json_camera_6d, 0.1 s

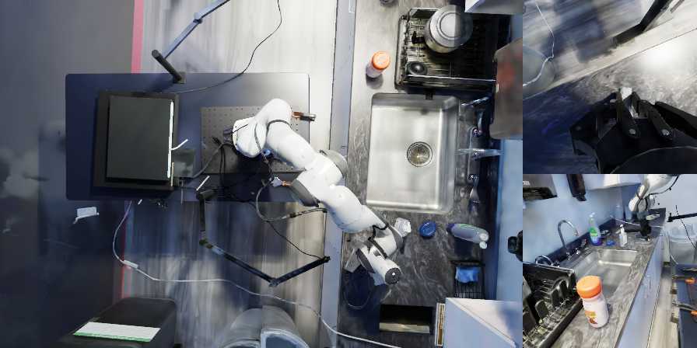R 428 337 1977, -15 -11 98, 43 -90 -3, 24. Camera 2157, -4 -1 -100
{"arm": {"position": [0.428, 0.337, 1.977], "rotation": [-0.890, -0.416, -0.185, 0.429, -0.903, -0.032], "gripper": 0.024}}

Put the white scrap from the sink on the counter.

{"arm": {"position": [0.434, 0.347, 1.982], "rotation": [-0.891, -0.420, -0.171, 0.428, -0.904, -0.010], "gripper": 0.000}}
